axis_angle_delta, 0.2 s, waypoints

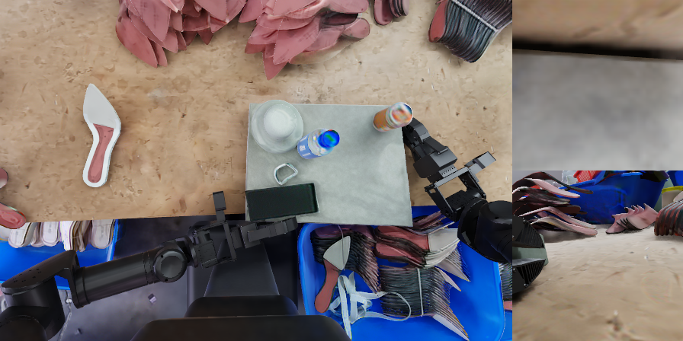R 432 -433 34, 87 41 -28, -29 -4 -96, 11. L 185 -135 17, 25 -97 -7, 1 -7 100, 62. Camera 300 -7 767, 2 -5 -100, -1 -100 5

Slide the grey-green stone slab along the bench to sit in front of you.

right position: 0.1 -0.4 0.0; rotation: -0.74 -0.18 -0.64 0.5; gripper: 1.1
left position: -0.2 -0.2 0.4; rotation: -0.90 0.15 -0.40 0.9; gripper: 6.3
